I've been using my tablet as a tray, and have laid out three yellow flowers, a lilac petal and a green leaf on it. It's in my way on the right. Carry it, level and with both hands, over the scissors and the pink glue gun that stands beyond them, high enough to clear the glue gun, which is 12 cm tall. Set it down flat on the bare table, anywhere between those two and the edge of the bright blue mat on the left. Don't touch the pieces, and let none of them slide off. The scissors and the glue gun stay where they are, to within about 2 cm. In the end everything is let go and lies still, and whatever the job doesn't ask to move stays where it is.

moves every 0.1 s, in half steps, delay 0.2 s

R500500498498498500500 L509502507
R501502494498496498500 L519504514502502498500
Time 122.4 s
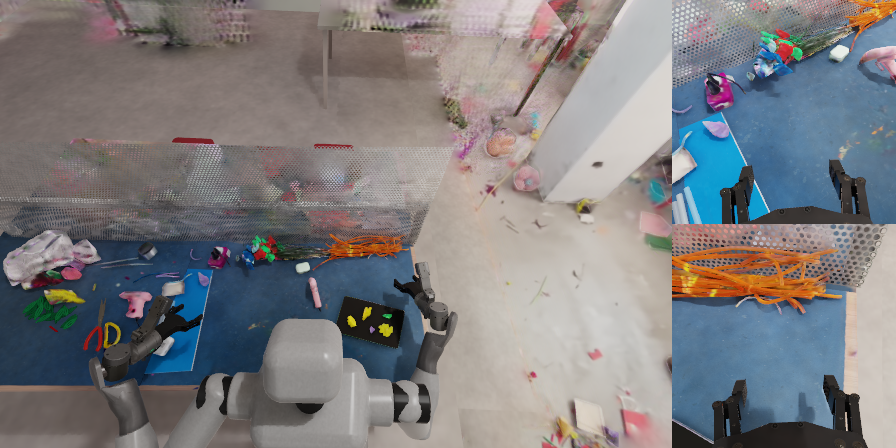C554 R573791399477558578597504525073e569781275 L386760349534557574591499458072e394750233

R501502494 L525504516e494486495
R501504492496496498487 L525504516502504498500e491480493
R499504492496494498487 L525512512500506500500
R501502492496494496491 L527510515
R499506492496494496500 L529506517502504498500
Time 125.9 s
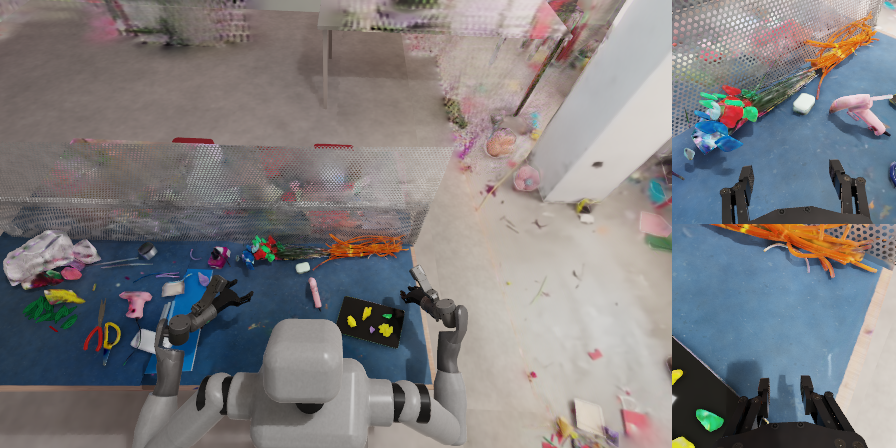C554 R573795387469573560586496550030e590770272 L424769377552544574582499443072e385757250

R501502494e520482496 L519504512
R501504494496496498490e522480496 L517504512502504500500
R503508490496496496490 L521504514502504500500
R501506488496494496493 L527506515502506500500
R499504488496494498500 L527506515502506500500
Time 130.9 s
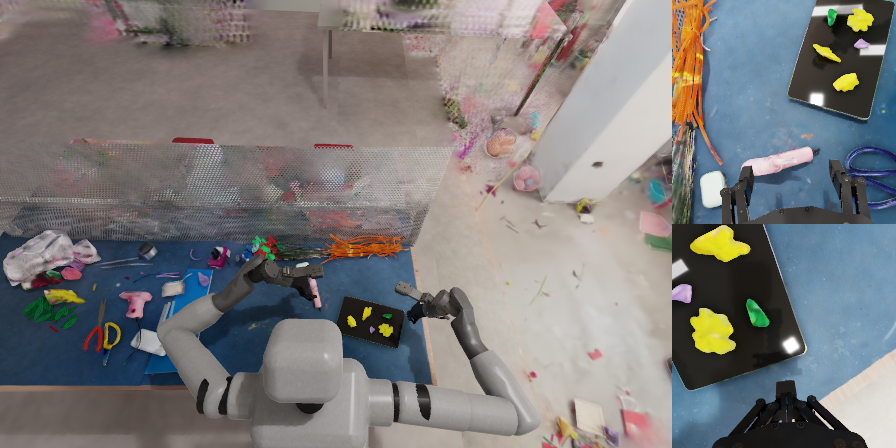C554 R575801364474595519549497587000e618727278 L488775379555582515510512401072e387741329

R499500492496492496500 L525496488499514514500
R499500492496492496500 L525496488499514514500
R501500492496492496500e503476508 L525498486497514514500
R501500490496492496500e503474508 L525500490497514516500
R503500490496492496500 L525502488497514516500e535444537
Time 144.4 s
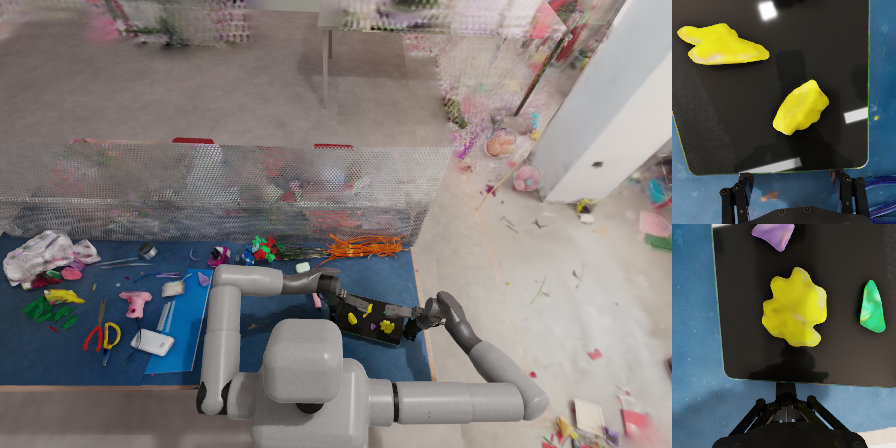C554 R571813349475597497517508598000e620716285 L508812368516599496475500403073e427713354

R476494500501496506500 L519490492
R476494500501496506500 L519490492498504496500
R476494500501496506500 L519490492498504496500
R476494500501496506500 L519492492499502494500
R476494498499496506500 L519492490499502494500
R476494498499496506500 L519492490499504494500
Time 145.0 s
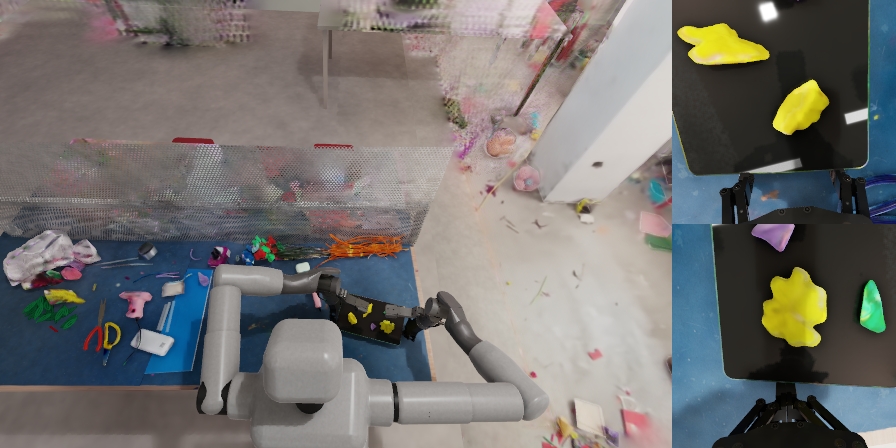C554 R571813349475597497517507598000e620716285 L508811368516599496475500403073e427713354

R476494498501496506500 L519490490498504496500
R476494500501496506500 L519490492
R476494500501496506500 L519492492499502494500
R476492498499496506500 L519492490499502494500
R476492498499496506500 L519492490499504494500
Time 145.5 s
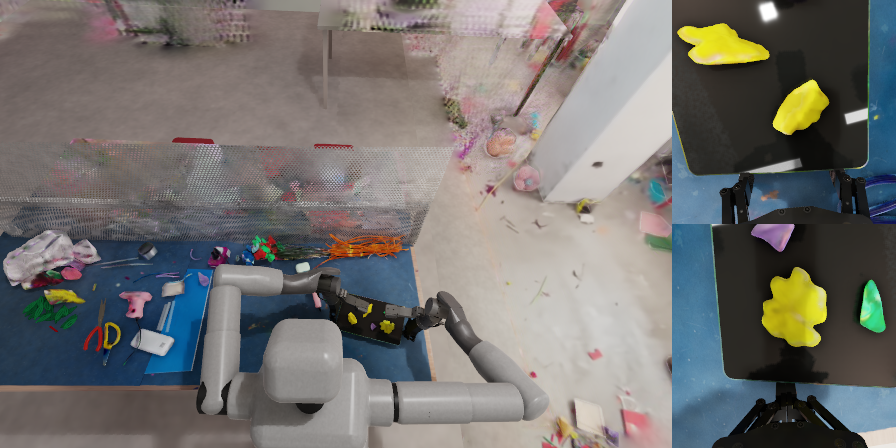C554 R571813349475597497517508598000e620716285 L508811368516599496475500403073e427713354

R476494500501496506500 L519490492499504494500
R476494502501496506500 L519490492499502494500
R476494500501496506500 L519492492
R476494500502496504500 L519490492
R476494500502496504500 L519490492
R476494500501494506500 L519490492
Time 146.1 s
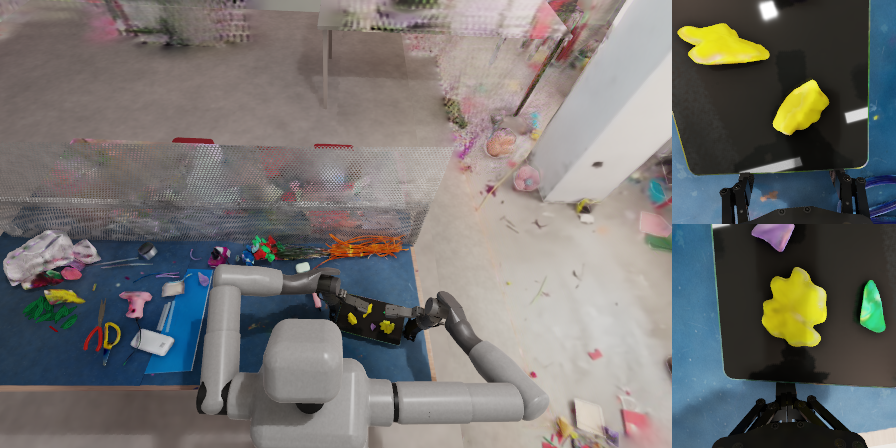C554 R571813349475597497517508598000e620716285 L508812368516599496475500403073e427713354

R476494500501494506500 L519492492
R476494500501496506500 L519492492
R476484504501496506500 L518482496
R475476508499496506500 L518474500
R475468512501496506500 L518466504498504496500
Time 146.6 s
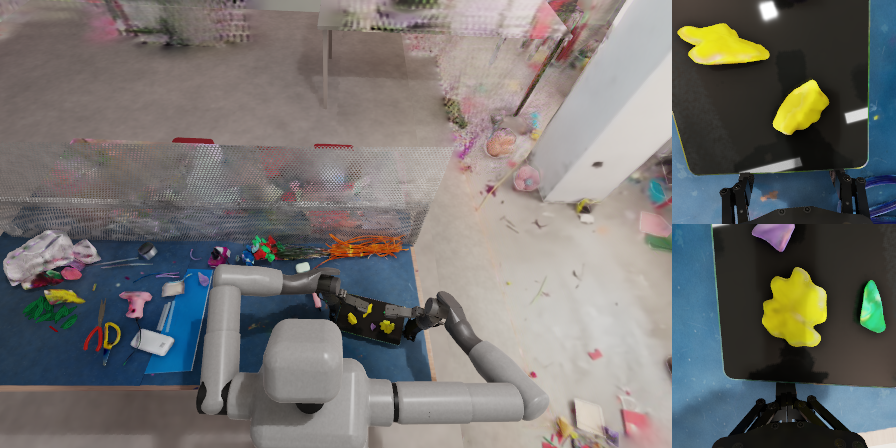C554 R571812349475597497517508598000e620716285 L508811367516599496475500403073e427713354

R474466516504496504500 L517462508501504494500
R476466516502496504500 L519462508501502494500
R474466516501494506500 L518462506499502494500
R475472514501496506500 L518466504499502494500
R477470514504496504500 L520466506501504494500
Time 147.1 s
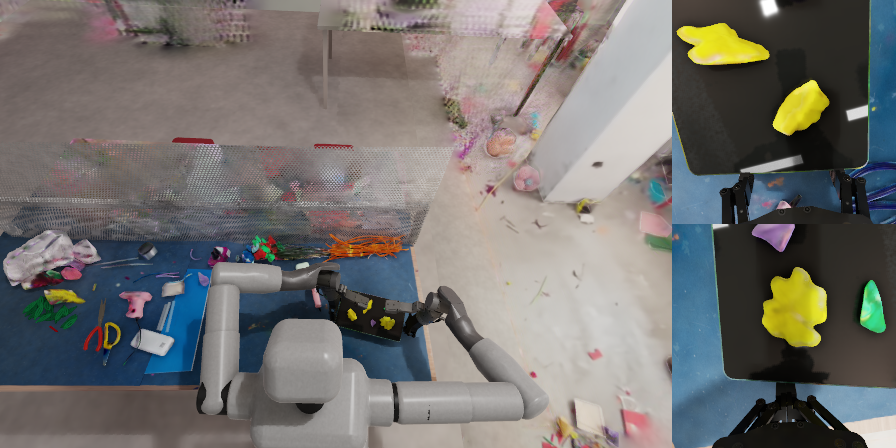C554 R571805352474597496517509598000e619717286 L507805370515599496475500403073e427708354

R477468514502496504500 L520464506501504494500
R476466516502496504500 L519460508501504494500
R476466516503496506500 L519460508499502494500
R476466516503496506500 L519460508499502494500
R477464514501496506500 L519460508501504494500
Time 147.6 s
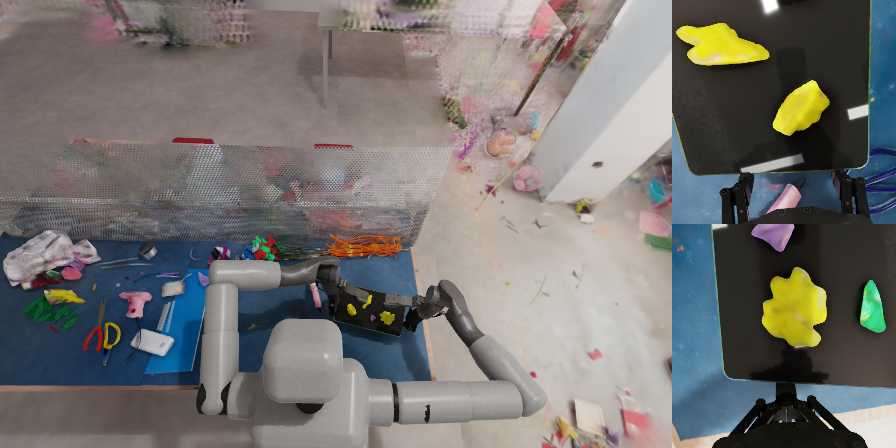C554 R570800355475597497517508598000e619717287 L506799373515599496475500403073e427705353

R476466516502496504500 L519460508501504494500
R477476512502494504500 L520470504501504492500
R475474510501494506500 L520470504499504494500
R475470510501496506500 L518466504499504494500
R474466516502496504500 L517462508501504494500
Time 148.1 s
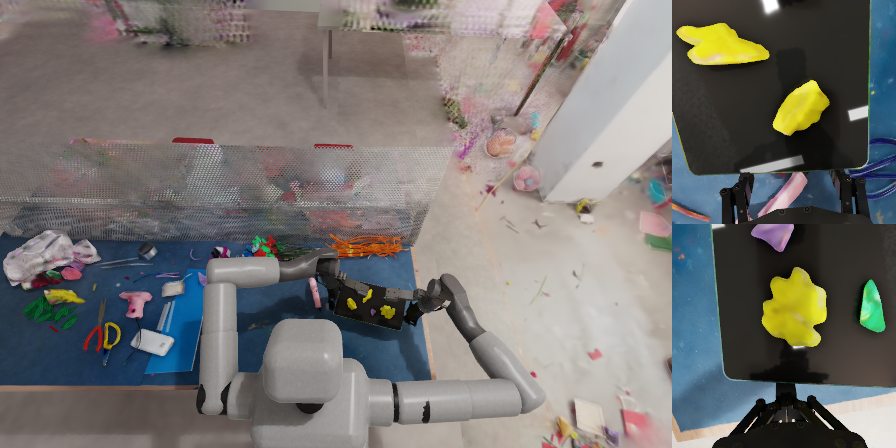C554 R570794357474597496517508598000e619717288 L506793376516599495475499403073e426701352

R473466513502494504500 L516462505501504494500
R470466515501494506500 L515462507501504494500
R473466513501496506500 L516462505499504494500
R472462515502496504500 L516462505499504494500
R473466512502494504500 L514468503501504494500
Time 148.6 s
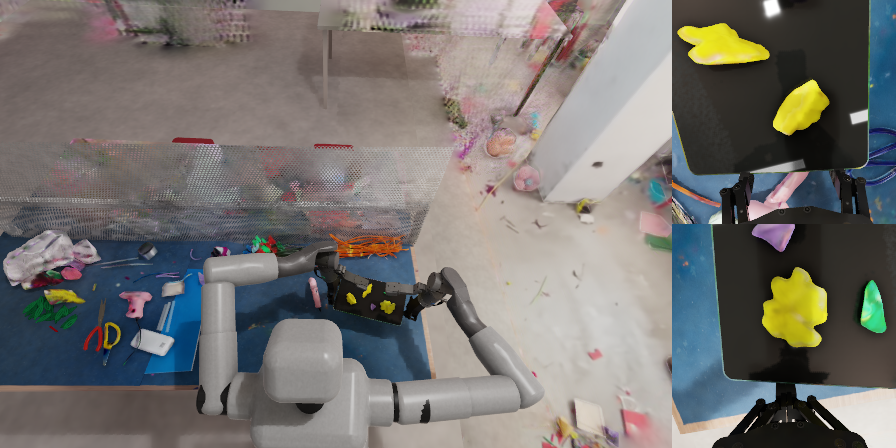C554 R569788361474597497517508598000e619716291 L505787379516599496475500403073e426697351

R463472511501494506500 L504476500501502494500
R453478506501494506500 L494480495499504494500
R448482501502494504500 L490482495498504496500
R448482499502494504500 L491482493498504496500
R448482501502494504500 L490482495498504496500
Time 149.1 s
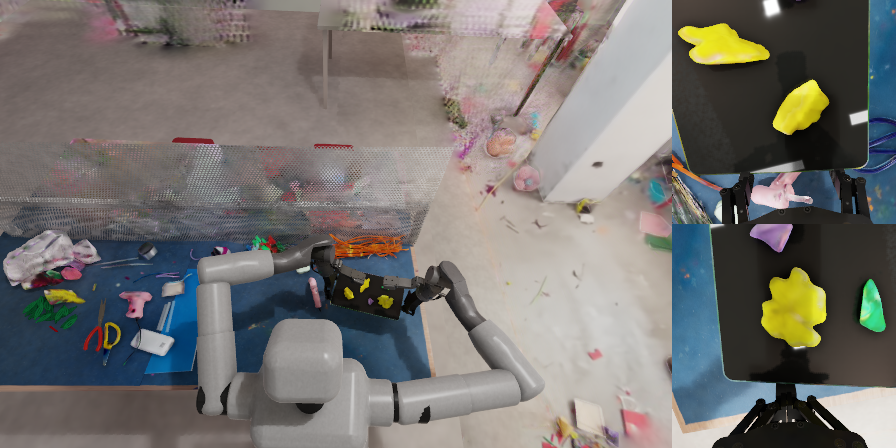C554 R565784363474597497518508598000e618714295 L501782381516599496476500403073e423694350

R446482501499494506500 L488482495499504494500
R446482501499492506500 L488484495499504494500
R456484498500492504500 L499486492498504496500
R456490494500494504500e494486518 L499488490498506496500
R451492491500494504500e494486518 L493490489498506496500
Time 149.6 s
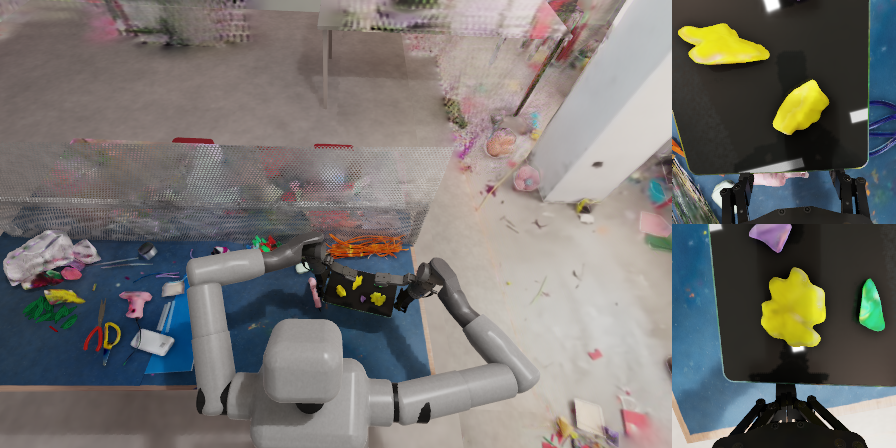C554 R558781365474597497518507598000e617714299 L495780383516599496476500403073e417692348

R446490493502492504500 L489492489499504494500
R446490495502492504500 L489492489499504494500
R446492493500492504500 L489492489498504496500
R446490493500492504500 L489492489498504496500
R446490493499494506500 L489492489499506494500
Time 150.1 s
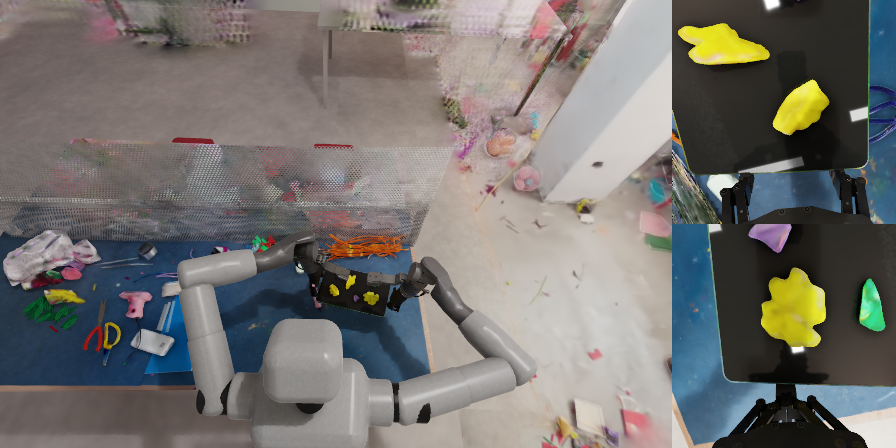C554 R551782365474597497518507598000e616712303 L488780383516599496476500403073e412692346

R451492491499494506500e492482519 L495492489499506494500
R453494492500492504500e492480521 L495490487498504496500
R453488492502492502500 L493490487498504496500
R447488491502492504500 L491492489499506494500
R447490491500492504500 L491492489499506494500
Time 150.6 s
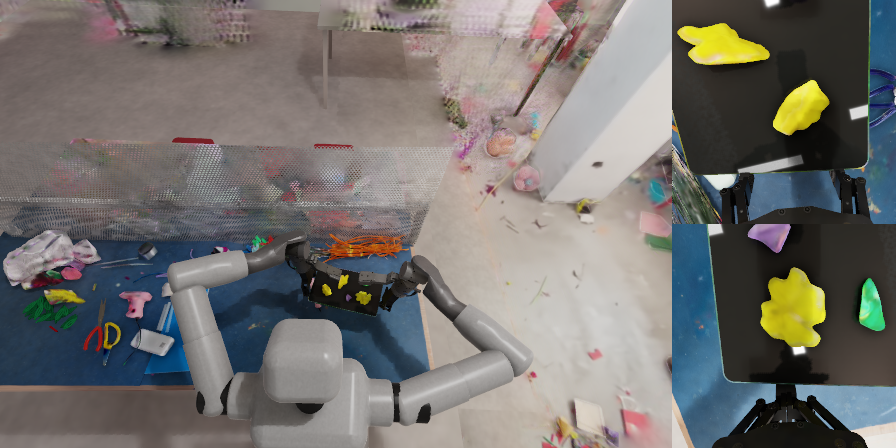C554 R544782365474597497518507598000e614710308 L481780383516599496477500403073e407691344

R447492491500492504500 L489492487499504494500
R449492491500492504500 L491492487498504496500
R449492489499492506500e486482525 L491492489498506496500
R453492490499492506500e488480523 L495490489499506494500
R455490492502492502500 L497490490499506494500
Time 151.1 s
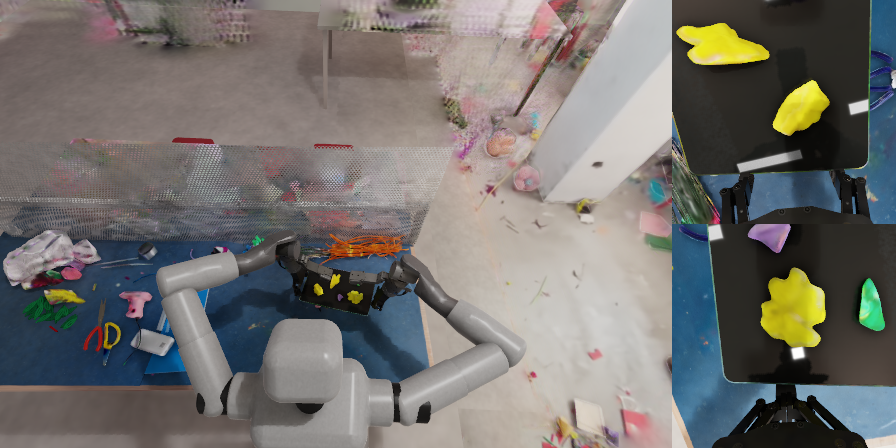C554 R537782365473596497518508598000e612710313 L473781383515599496477500403073e401691341

R451490491502492504500 L493492489499504494500
R449490491502492504500 L491492487499504494500
R449492491500492504500 L491492487499506494500
R449492491500492504500 L491492489498506496500
R449490491499494506500 L491492489498504496500
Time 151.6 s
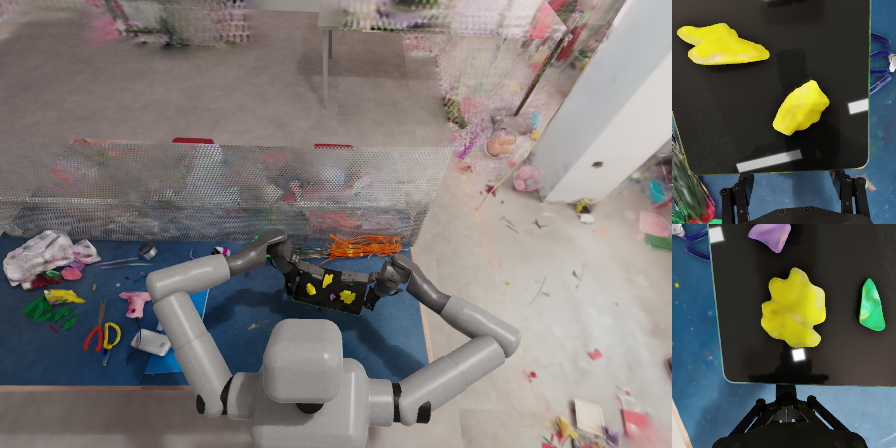C554 R530781365474597497518507598000e609708318 L466780383516599497476501403073e396691338

R448490493499494506500e482488524 L491490489499504494500
R453492492499494506500e482484522 L497490490499504494500
R456490494502492504500 L497492492499504494500
R452488494502492504500 L495492491499506494500
R448488493502492504500 L491492491498506496500
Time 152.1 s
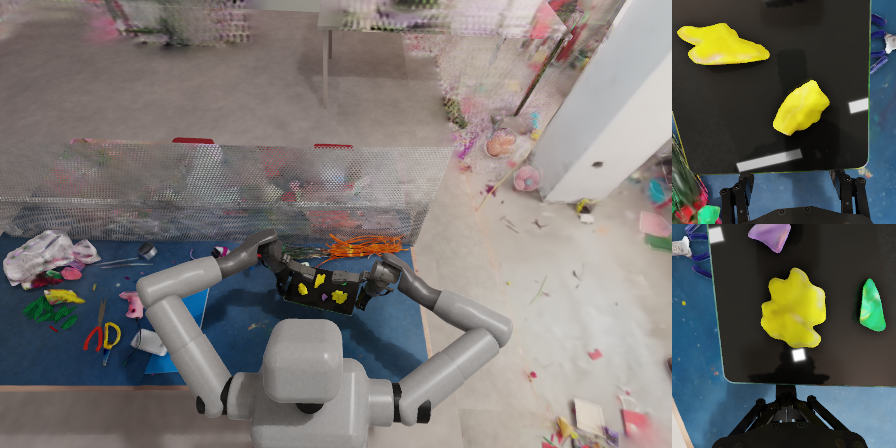C554 R522782365474597497518508598000e605707324 L458781383516599496476500403073e392690334

R448490493501494506500 L491492491498504496500e489486485
R448490493499494506500 L491492489499504494500e490486483
R448490495499494506500e475486526 L491490489499504494500
R450490495501494506500e476480524 L491492491499504494500
R456488496504492504500 L497492492501504494500
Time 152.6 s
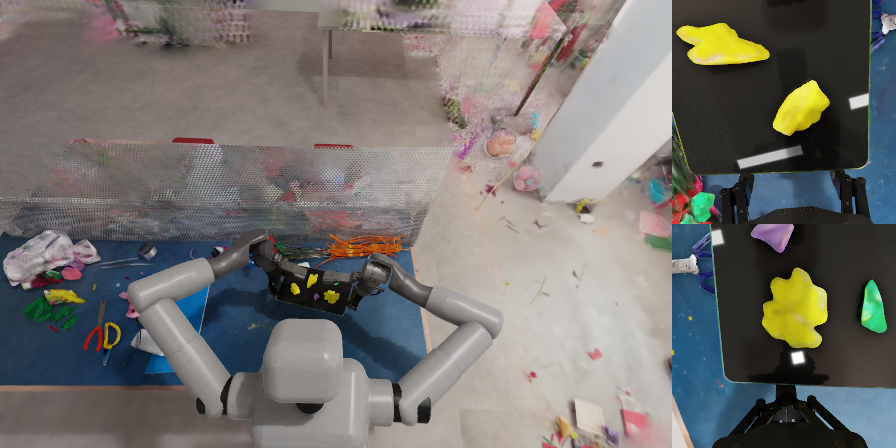C554 R514782365474597496518508598000e600707329 L451780383516599496476500403073e388689331

R454488498501492506500 L497492492501504494500
R450490495501494506500 L493492491498504496500
R448490497501496506500 L491492491498504496500
R448490497501494506500e472478521 L491492491499504494500
R448488497501494506500e470468521 L491494493499504494500
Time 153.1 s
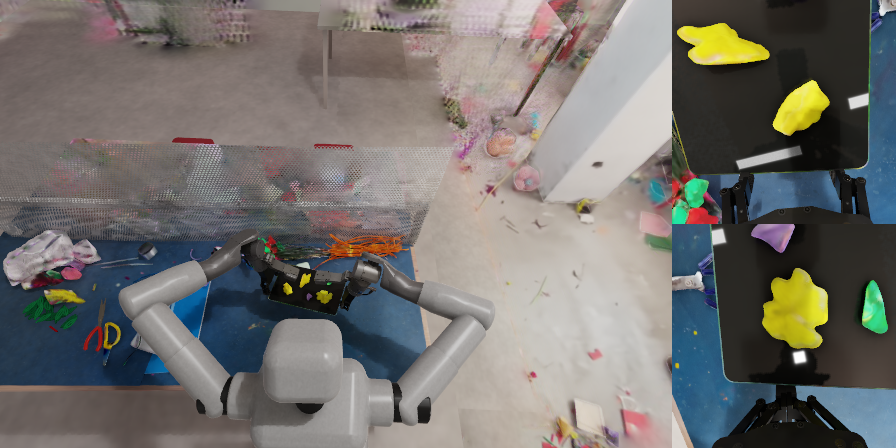C554 R508782365475597497517508598000e596706333 L445780383516599496476500403073e385690328

R450486499503494506500 L491494493499502494500
R448486501503494506500 L491492493
R452488499501494506500 L495492493499504494500
R452488497501494506500e472476515 L495492493498504496500
R450488499501496508500e470470515 L493492493
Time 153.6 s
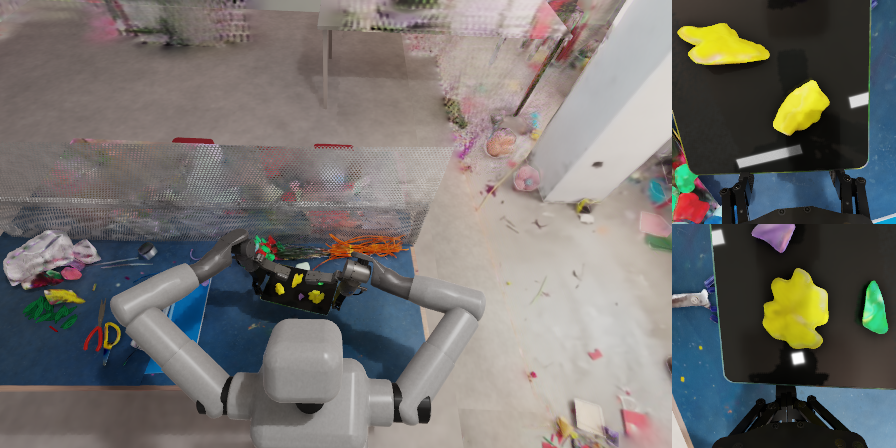C554 R501782364476597496516508598000e590703338 L438780383516599496476500403073e382690324

R447486503503496506500 L488492495501502494500
R447486503503496506500 L488494495501502494500
R448486501503496508500 L488494495499502494500
R448488499503496508500e467472513 L490494495499504494500
R446488499501496508500e463462513 L488494495
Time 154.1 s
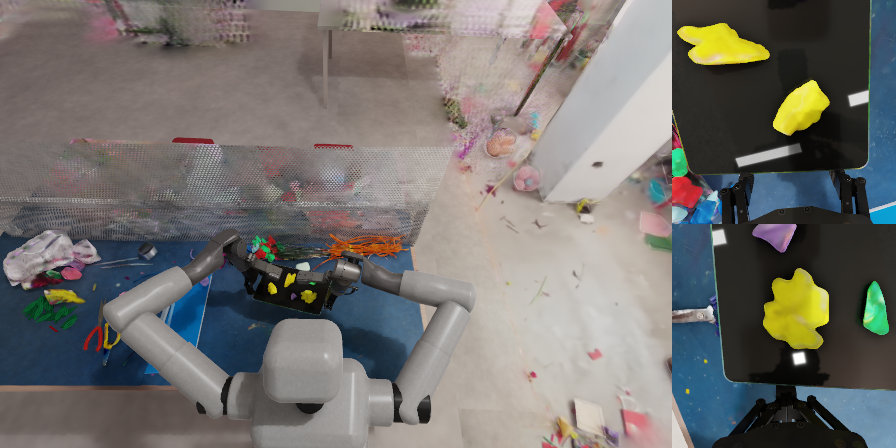C554 R493782364475597496516509598000e583699342 L430780383516599496476500403073e378692321

R453486504503496506500 L492492495
R451486505503496506500 L492492495
R449486503503496508500e465474509 L490494495
R447486503503498508500e461466508 L488496495e487516487
R449486505503498506500 L488494497e487516487
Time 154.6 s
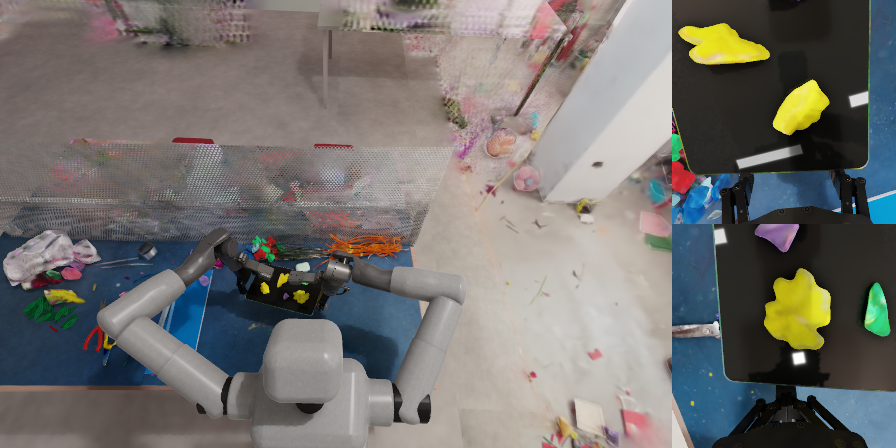C554 R487782364475597495516509598000e577695344 L424780383516599496475500403073e376693318

R449488505503498506500 L490494497
R449488505503498506500 L490494497
R447488503503498508500e458468502 L488494497
R449486503501498508500e458458498 L492494495
R453484508503496506500 L492494497
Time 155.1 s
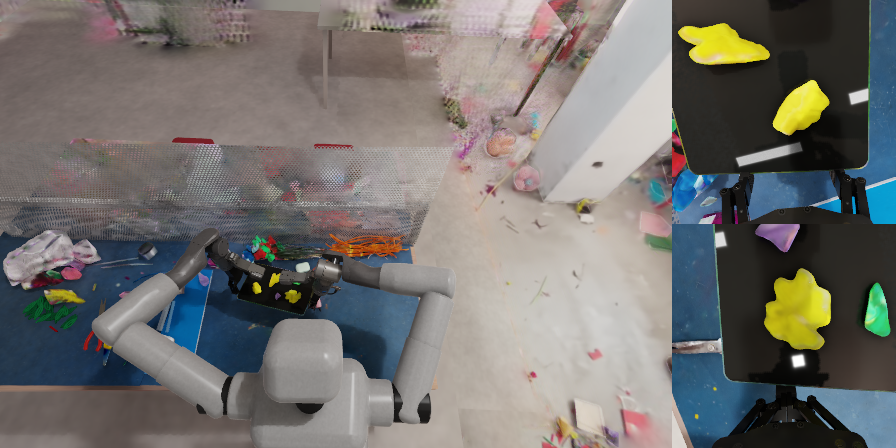C554 R479782363475597495516509598000e568691346 L416780383516599496475500403073e373696314

R449486507503498508500 L490494497
R445486505503498508500 L488496497
R445486505503498508500e460478500 L486496497
R445486503503498508500e458474498 L486496495
R447486507503498508500 L488494497
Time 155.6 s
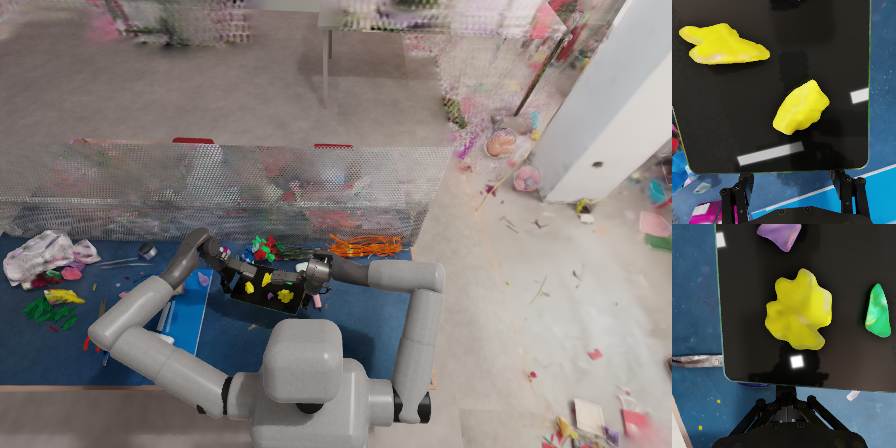C554 R472782364476597495515509599000e560687347 L409780383516599496475500403073e372697312

R447486507503500508500 L488494499
R451486505503500508500 L492496497
R451492503503498508500 L492502495e493516491
R449496503501498508500e466498501 L490506495
R449500503501500508500e464500501 L490510495
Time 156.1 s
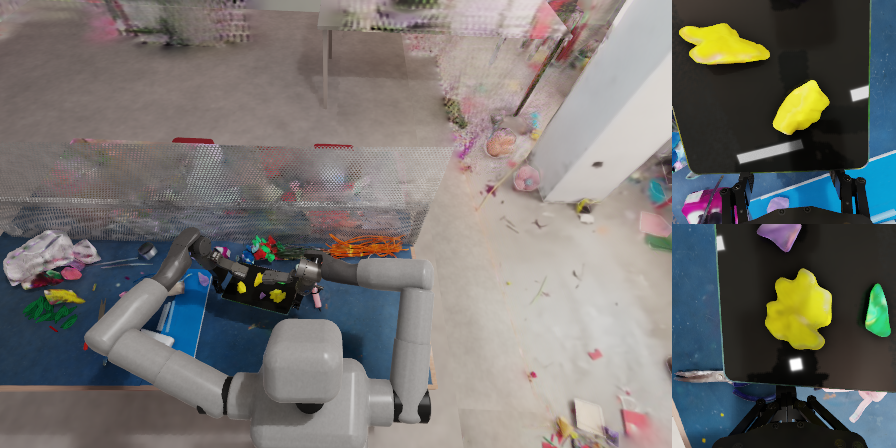C554 R466782364476597496515508599000e553685347 L403781383516599496475500403073e370698310

R451500505503500506500 L492510497
R451500505503498508500 L492510497
R449502503501498508500 L490512495
R447502503501500508500 L488512495
R456498502501500508500 L497508494
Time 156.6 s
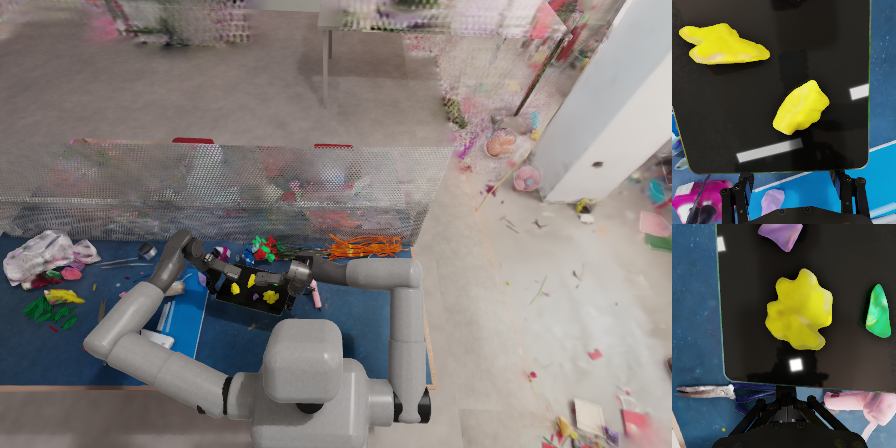C554 R460785364476597496514508599000e546686348 L396784383517599496475500403073e369701309

R464504503501500508500 L505514494
R468510503501500508500 L509522495
R466516501501500508500 L507528493
R466518501501500508500 L507528493
R468518501501500508500e495534510 L509528493
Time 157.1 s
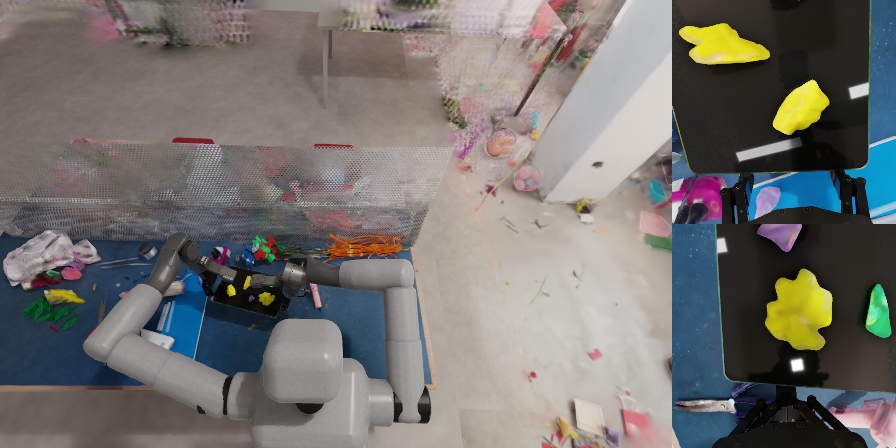C554 R456790363476597496515508599000e542690349 L392788383517599496475500403073e369703308

R468518501501498508500e497536510 L509528493e496518498
R466516499501500508500 L509528491e496520498
R470510499501500508500 L511522493
R472512499501500508500 L513522493
R474516504501500508500 L515524495
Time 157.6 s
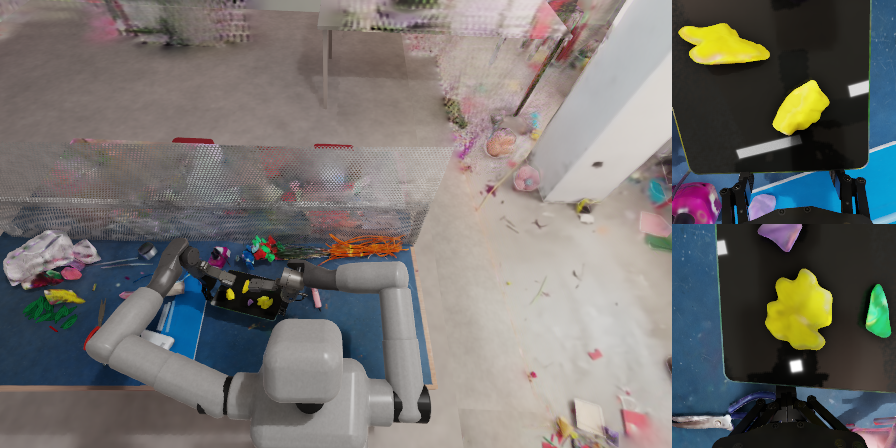C554 R454797362476597495514508599000e540697350 L390795381516599496475500403073e368705308

R474518502501500508500e499536506 L515528493
R474518500501500508500e501538506 L515528493
R474518498501500508500 L515528493
R474518500501500508500 L515528493
R474518500501500508500 L515526493
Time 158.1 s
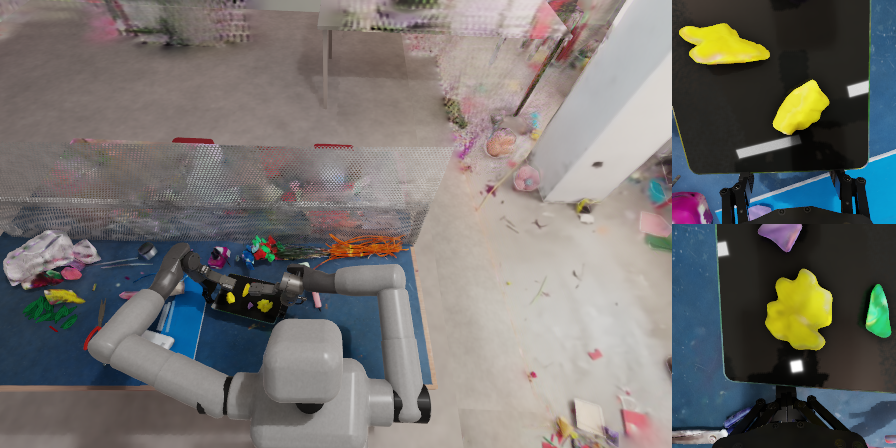C554 R453804362476597496514508599000e539703351 L389803381517599496476500403073e368707309

R476510500501500506500 L516518496
R476508502501500506500e500530502 L516516496e500514502
R474510502501500508500e502534502 L516518496e498516502
R476510500501502508500 L517520494
R476506504501500508500 L516516496
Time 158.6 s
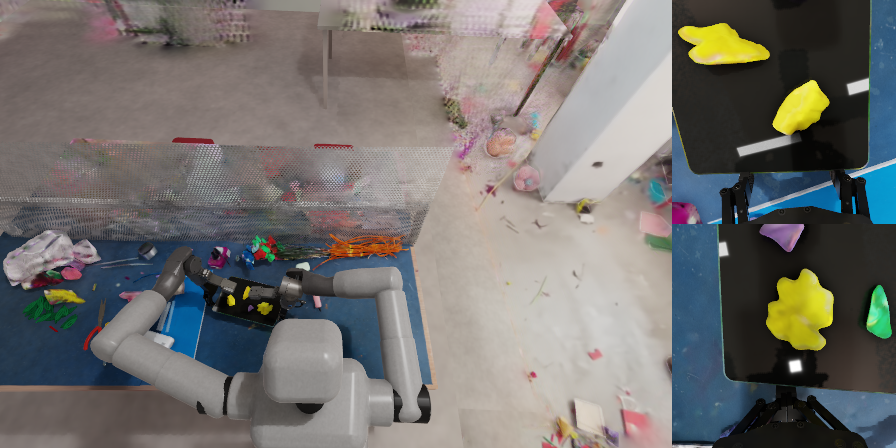C554 R452809361476597495514508599000e538708352 L388808380516599496475500403073e368709310

R476504504501500508500 L516514498
R476504502501500506500 L518512498
R476502500501500506500 L518512496
R476502502501500508500e502524500 L518512496
R478500502501500508500e506524501 L518508498
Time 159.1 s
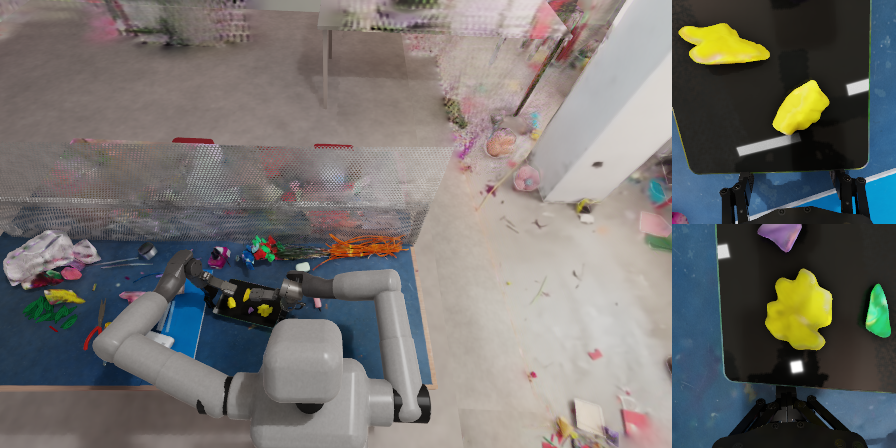C554 R451813361476597495514508599000e538712352 L388812380517599496476500403073e368710310

R478496500501502508500 L520506498
R478496502501500506500 L520506498
R478496500 L520508496
R478496502 L518506496
R478496502 L520506498
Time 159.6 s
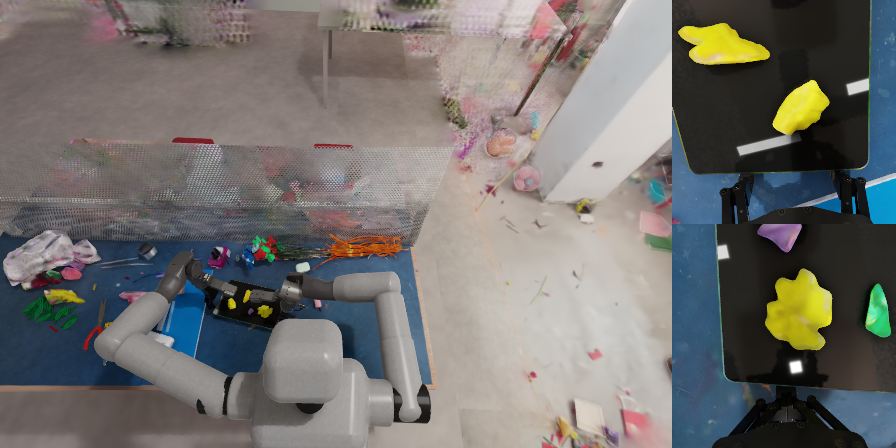C554 R451815361475597496514508599000e538715352 L387814380516599496476500403073e369711311

R478498502 L520506498
R478498500 L520504496
R478496500500500504500 L520504496
R480496502500500500500 L520506498
R480496502e484512497 L520506498
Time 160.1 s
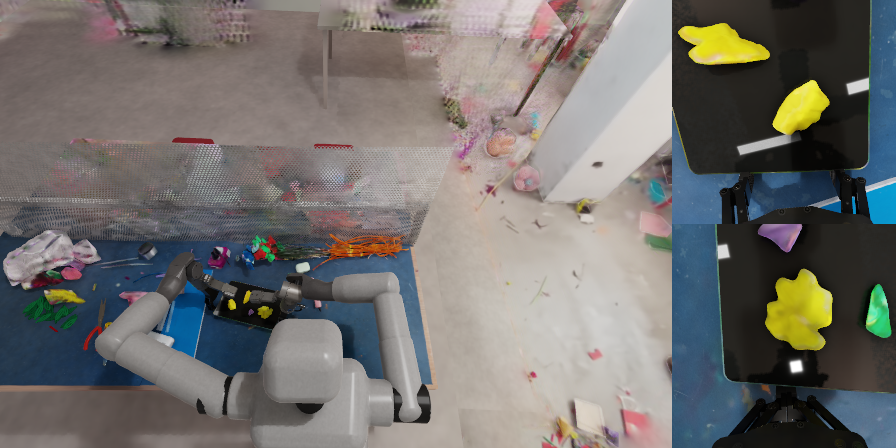C554 R451817361476597495514508599000e537716352 L387815380516599496476500403073e369711311

R480496502500500502500e488512497 L520504498
R478496502500500502500 L520504496
R478496502500500500500 L520504496
R480496502500500500500 L520506496
R480496502 L520504498
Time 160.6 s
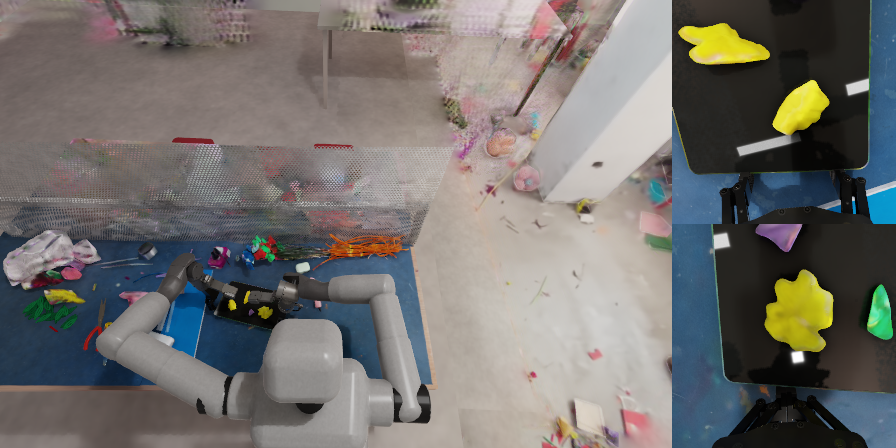C554 R451818361481598494515509599000e534717351 L387817380516599496476500403073e369711312

R480494502 L520502498
R480492502 L522500496
R480492502 L522500496
R480492502 L522500496
R480492502 L522500496
R480492502 L522498496
R480492500501500506500 L522498496
R480492500501500506500 L522500496
R480490502501500506500 L522500496
R480490502501498506500 L522498496
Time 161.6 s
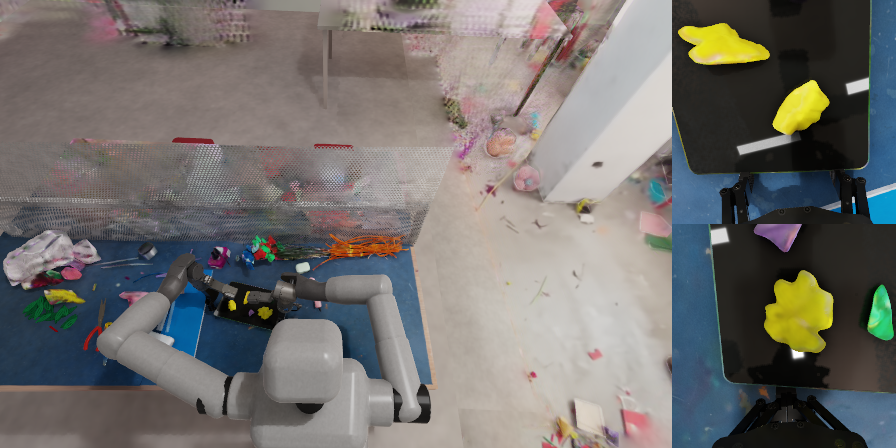C554 R451819361483598494515509598000e533717351 L387817380516599496476500403073e369711312

R480490500501498506500 L522498496
R480490500501500506500 L522498496
R480490502501500506500 L522500496
R480490502501500506500 L522500496
R484492502501500506500 L518500498
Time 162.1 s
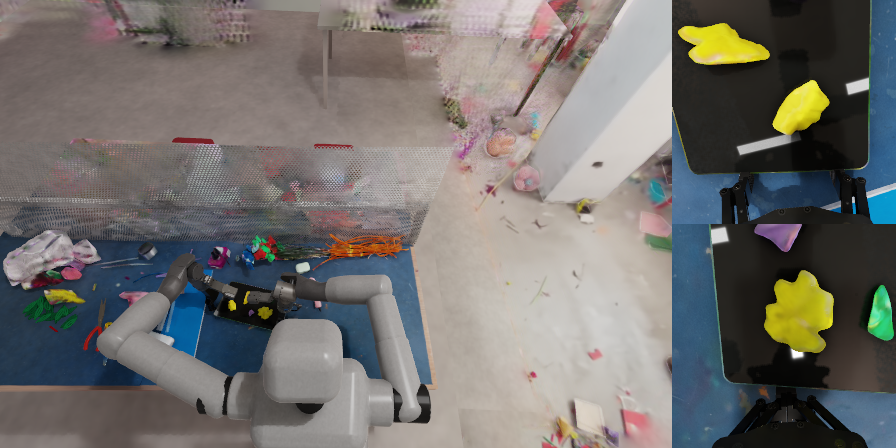C554 R451819361483598494515509598000e533717351 L387817380516599496476500403073e369711312

R488494503501500506500 L514500497
R494498501501500506500 L508500499
R498500504 L504500498
R500498502 L500500500
R502498500 L498500500
R504496498 L496498502
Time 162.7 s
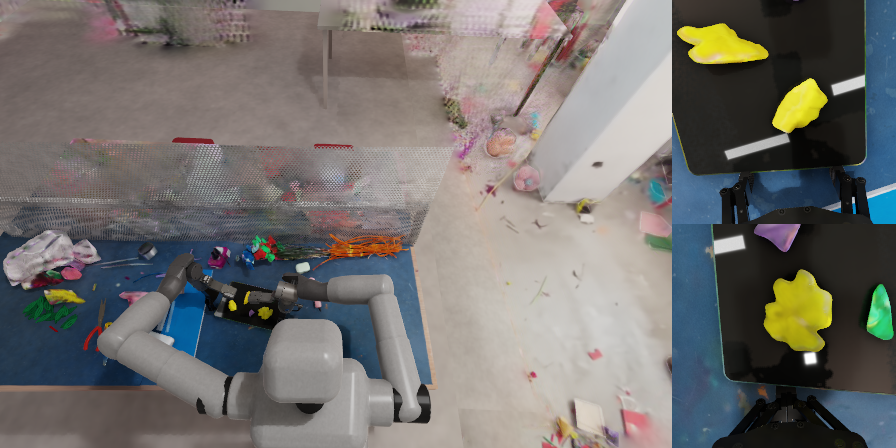C554 R451819361481598495515508599000e534718351 L387817380518598496474500403073e369712312

R508494499 L492496503
R512492497 L487492505
R515488495 L485488505
R513480495498500500540 L489478505
R508472497500500500540 L491470505
